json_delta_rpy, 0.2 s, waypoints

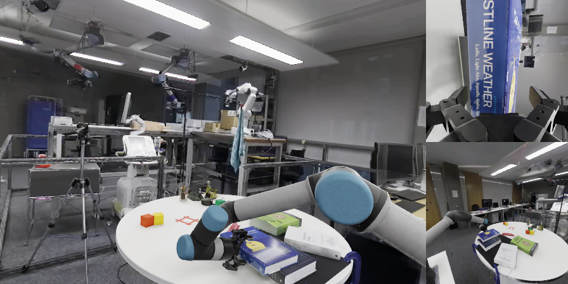R 650 179 69, -12 -96 -25, -3 -25 97, 85. Camera 74 917 530, 74 -67 -6, -66 -75 7

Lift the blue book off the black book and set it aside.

{"arm": {"position": {"x": 0.7, "y": 0.7, "z": 2.4}, "rotation": {"roll": 0.4, "pitch": -0.3, "yaw": 0.0}, "grip": 0.53}}
